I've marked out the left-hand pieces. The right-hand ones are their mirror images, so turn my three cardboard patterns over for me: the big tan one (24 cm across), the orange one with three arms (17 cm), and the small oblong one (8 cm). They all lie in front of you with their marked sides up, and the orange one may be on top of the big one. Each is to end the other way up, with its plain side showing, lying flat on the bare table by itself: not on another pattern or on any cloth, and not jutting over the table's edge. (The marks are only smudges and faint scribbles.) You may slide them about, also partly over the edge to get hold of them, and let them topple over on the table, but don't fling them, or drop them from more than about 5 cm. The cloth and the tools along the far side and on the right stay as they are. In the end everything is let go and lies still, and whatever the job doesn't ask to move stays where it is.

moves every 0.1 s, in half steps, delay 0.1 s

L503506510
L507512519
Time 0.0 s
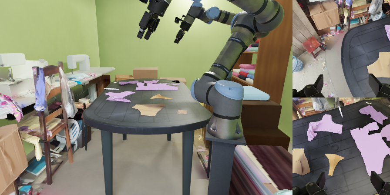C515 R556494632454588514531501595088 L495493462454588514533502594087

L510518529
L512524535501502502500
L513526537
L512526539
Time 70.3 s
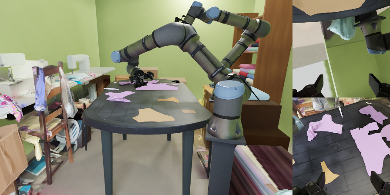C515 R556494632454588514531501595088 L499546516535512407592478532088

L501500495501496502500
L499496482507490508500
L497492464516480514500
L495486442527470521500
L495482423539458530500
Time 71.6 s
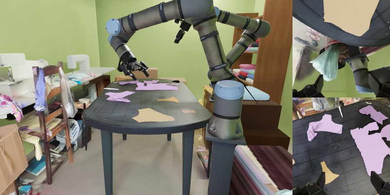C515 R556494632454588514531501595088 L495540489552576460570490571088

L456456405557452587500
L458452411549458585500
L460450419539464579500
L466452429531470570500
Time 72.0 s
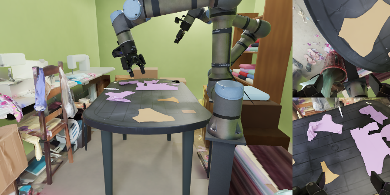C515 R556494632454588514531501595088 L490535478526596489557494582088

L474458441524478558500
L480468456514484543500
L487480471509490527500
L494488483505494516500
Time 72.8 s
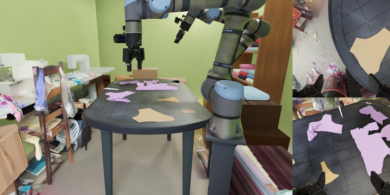C515 R556494632454588514531501595088 L486529471501600500550500587088

hold
hold
hold
hold
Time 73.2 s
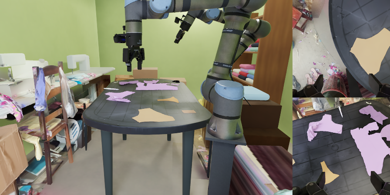C515 R556494632454588514531501595088 L486529471500600500550500587088

hold
hold
hold
hold
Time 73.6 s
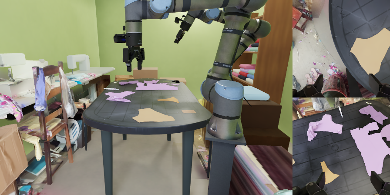C515 R556494632454588514531501595088 L486529471500600500550500587088

hold
hold
hold
hold
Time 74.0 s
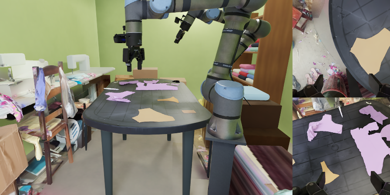C515 R556494632454588514531501595088 L486529471500600500550500587088

hold
hold
hold
hold
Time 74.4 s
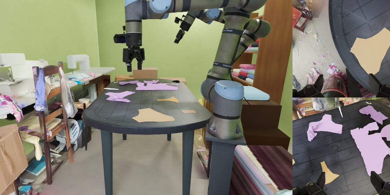C515 R556494632454588514531501595088 L486529471501600500550500587088

done
